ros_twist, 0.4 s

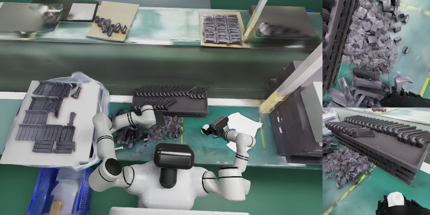R 363 -238 72, 48 42 -77, 65 -76 -1, 38. L 274 144 86, -3 12 -99, -94 -33 -1, 12. Camera -108 30 1233, 46 2 -89, 6 -100 1

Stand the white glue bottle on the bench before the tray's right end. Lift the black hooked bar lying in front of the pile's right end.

right_twist: {linear: {x: 0.050, y: 0.080, z: -0.008}, angular: {x: 0.00, y: 0.00, z: 0.00}}
right_gripper: {position: 0.028}
left_twist: {linear: {x: 0.045, y: -0.010, z: 0.041}, angular: {x: -0.36, y: -0.20, z: -0.11}}
left_gripper: {position: 0.000}
